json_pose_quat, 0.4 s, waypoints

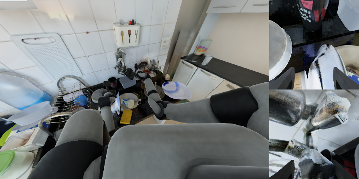R 678 166 213, 61 78 -12, 31 -37 -88, 44. L 503 276 127, 81 12 -57, 15 -99 1, 45. Base. Camera 62 59 609, 70 2 -72, -1 -100 -4
{"right": {"position": [0.678, 0.166, 0.213], "rotation": [0.556, -0.746, 0.064, -0.361], "gripper": 0.044}, "left": {"position": [0.503, 0.276, 0.127], "rotation": [0.031, -0.883, -0.071, -0.462], "gripper": 0.045}, "base": [0.000, 0.000, 0.000]}

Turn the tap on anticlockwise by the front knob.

{"right": {"position": [0.677, 0.167, 0.214], "rotation": [0.520, -0.724, -0.033, -0.452], "gripper": 0.028}, "left": {"rotation": [0.031, -0.884, -0.071, -0.461], "gripper": 0.046}, "base": [0.000, 0.000, -0.001]}
